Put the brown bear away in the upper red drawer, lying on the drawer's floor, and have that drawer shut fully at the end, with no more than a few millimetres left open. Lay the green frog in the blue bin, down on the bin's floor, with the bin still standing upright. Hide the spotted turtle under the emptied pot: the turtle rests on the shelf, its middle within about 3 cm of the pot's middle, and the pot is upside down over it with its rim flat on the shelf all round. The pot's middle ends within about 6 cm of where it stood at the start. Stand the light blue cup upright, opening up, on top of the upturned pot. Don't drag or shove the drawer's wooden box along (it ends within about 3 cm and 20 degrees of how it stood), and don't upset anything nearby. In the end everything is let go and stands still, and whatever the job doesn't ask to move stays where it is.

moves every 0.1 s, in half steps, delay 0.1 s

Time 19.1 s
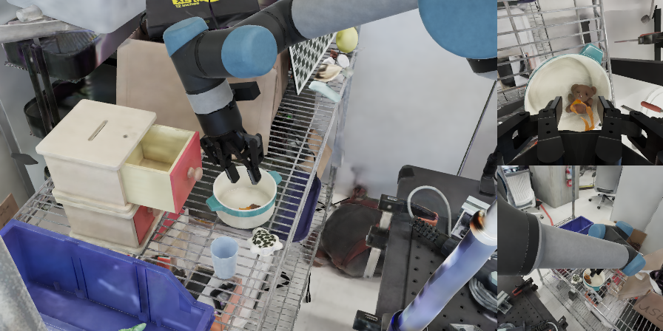C542 R497666425533592480579462452043

R516556485
R516552488
R518546490
R518542490
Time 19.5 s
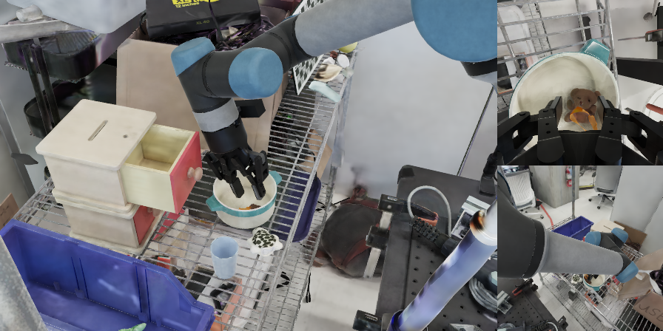C542 R500676423532592480579462452043

R512528495
R507516499
R498502507508500512500
R492498512516500526500
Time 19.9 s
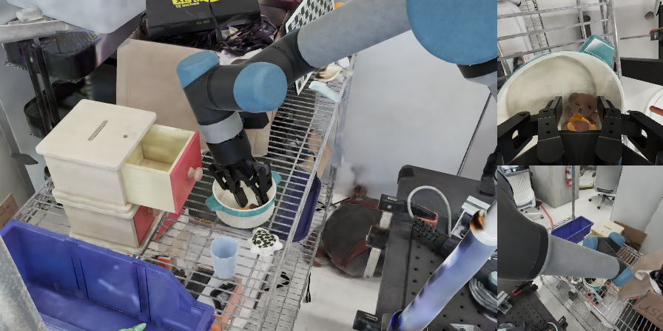C542 R501679422532593480579463451043

R483492520526500541500
R479486524528500545500
R477486526525502539500
R480486526520500534500
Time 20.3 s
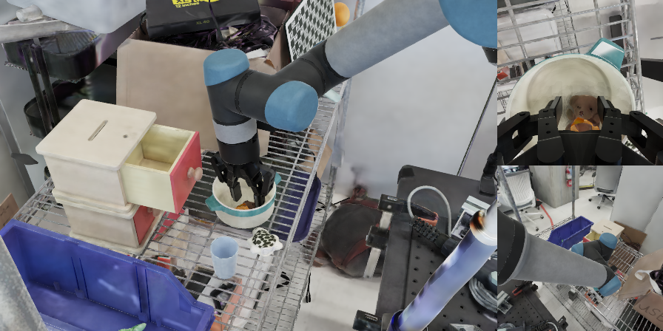C542 R498679425509599495585490448043

R489492518510500518500
R498492510504500507500
R501494504
R501496504
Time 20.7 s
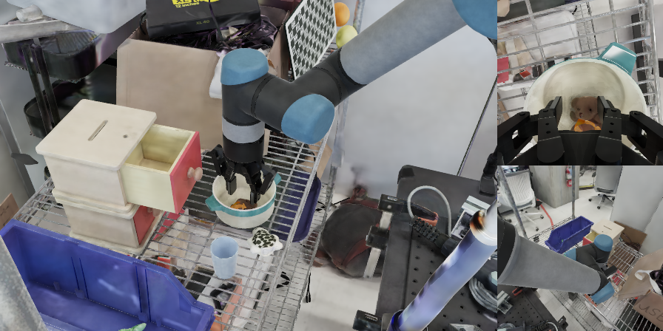C542 R496678427498600501585502448043

R501494504
R501494504
R500496503
hold
hold
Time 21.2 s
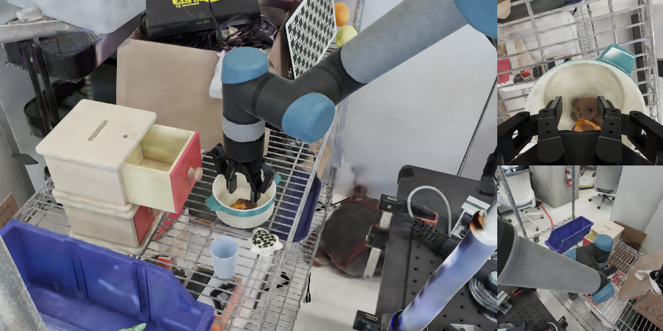C542 R496677427498600501585502447043

R505496493490502495500
R509494486481506491500
R506494483483506491500
R498498486490504495500
R496510490
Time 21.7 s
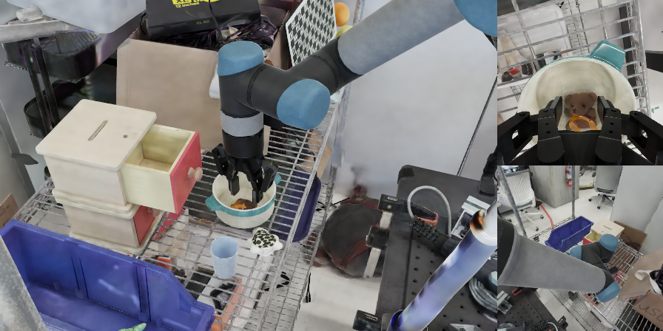C542 R497677425503600492583493445043

R496518493
R499526493
R499530493
R500524492
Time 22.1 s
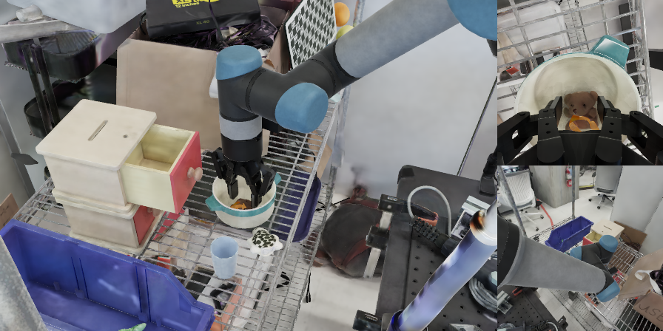C542 R496679425503600491583493445043

R500518494
R502510493
R500510494
R500506494501500499460
